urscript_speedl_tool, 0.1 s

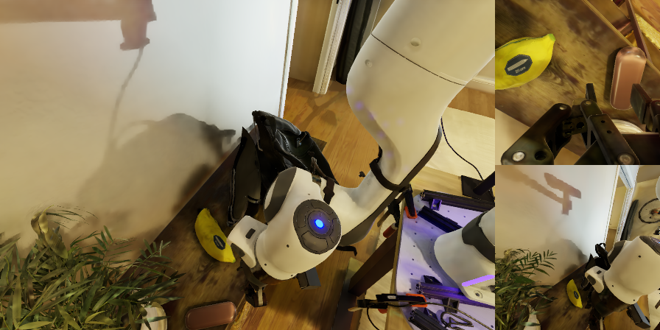R -10 616 171, -30 95 7, 17 12 -98, 39. Camera 782, 0 76 66, 100 0 0

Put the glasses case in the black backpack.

speedl(in_tool([-0.002, 0.047, 0.041, -0.11, -0.16, 0.03]), a=5)
rq_move(140)
